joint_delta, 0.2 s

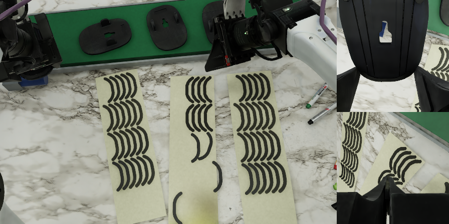R joints 25 127 105 -35 -35 9, 426 -2 99, 17 72 -67, 48 -66 -58, 0. L joints 7 105 90 -51 -6 -15, 404 367 126, 38 17 -91, 38 -93 -1, 80. Camera 4 0 852, 38 10 -92, 4 -99 -9

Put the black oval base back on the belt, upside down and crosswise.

L521575603516552604484
